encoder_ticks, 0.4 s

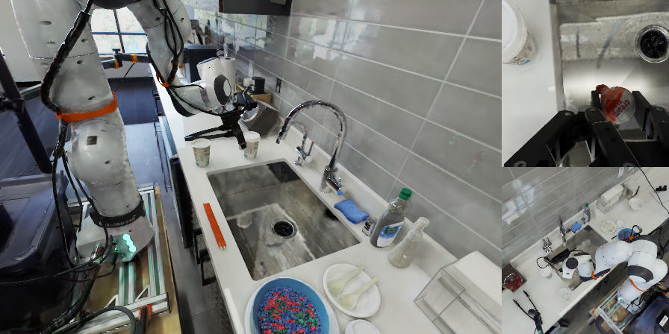R joints 2 -3 26 -149 -39 162 -114, 444 230 166, 37 -4 -93, -7 -100 1, 36. Camera 129 -602 657, 33 76 -56, 93 -36 5
2073,2009,2339,348,1607,3889,756,36

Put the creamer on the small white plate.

2023,1997,2302,347,1587,3863,855,33
